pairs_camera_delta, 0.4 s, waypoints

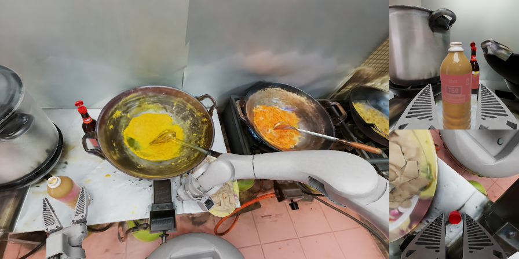R -54 291 851, -29 42 86, -71 51 -49, 41. L -448 228 652, -40 -76 51, 91 -25 34, 105. Camera 885, 14 -56 -81

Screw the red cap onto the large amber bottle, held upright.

R: position x=-1 y=+1 z=+1 rotation rx=+0.4 ry=-0.1 rz=+0.3 grip=-41 | L: position x=-1 y=-1 z=+4 rotation rx=-0.3 ry=+0.2 rz=-0.1 grip=-79
